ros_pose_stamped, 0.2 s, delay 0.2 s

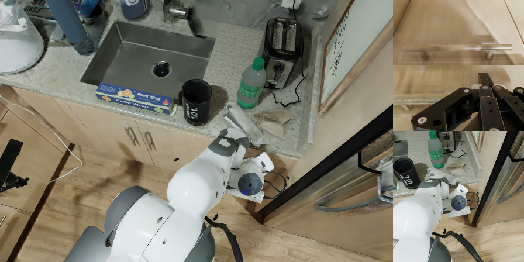R 700 -138 -103, 52 9 -85, -19 98 -1, 1. Camera 274 -125 942, 39 20 -90, 46 -89 0
pose: {position: {x: 0.7002, y: -0.1379, z: -0.1025}, orientation: {x: -0.094, y: 0.957, z: 0.020, w: 0.273}}
gripper: {position: 0.0005}

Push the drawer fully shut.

pose: {position: {x: 0.7268, y: -0.1320, z: -0.1007}, orientation: {x: -0.097, y: 0.957, z: 0.027, w: 0.273}}
gripper: {position: 0.0006}
